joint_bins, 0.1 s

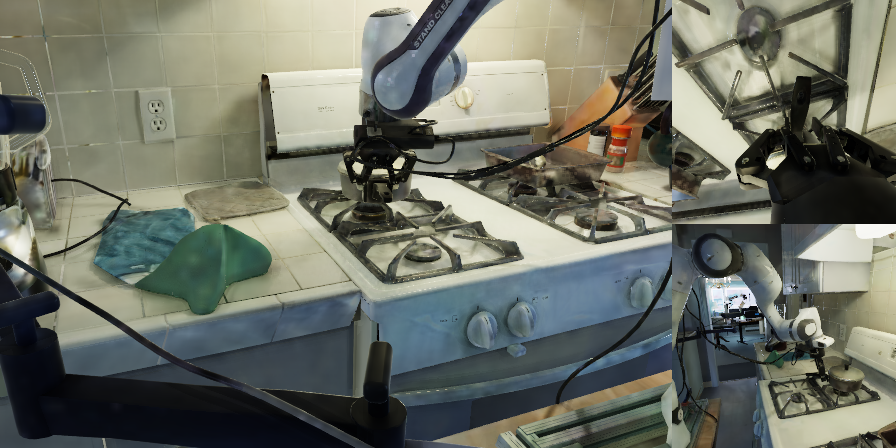R joints 1 26 12 -116 -24 151 49, 633 134 48, 20 -6 -98, 29 96 0, 44. Camera -286 581 395, 86 -34 -37, -37 -93 0

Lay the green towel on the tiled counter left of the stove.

128 128 128 128 128 128 128 128
